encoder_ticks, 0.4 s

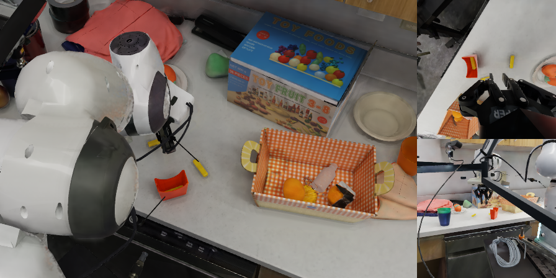R joints 31 12 0 -133 -13 148 73, 473 261 100, 11 -7 -99, 52 85 0, 32. Camera 66 -216 1060, 42 36 -84, 66 -76 0
2399,2187,2043,540,1904,3730,2877,32

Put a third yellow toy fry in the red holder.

2288,2385,2140,817,2131,3538,2626,31
